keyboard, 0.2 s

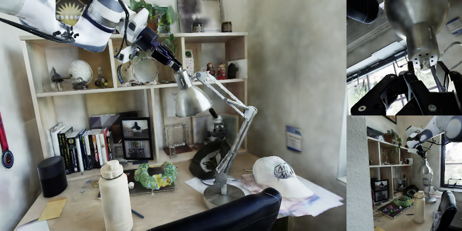R 18 -37 733, 73 69 1, 22 -25 94, 38. Camera 523, -1 19 98, 100 6 0

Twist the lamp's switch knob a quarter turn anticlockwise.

> x4
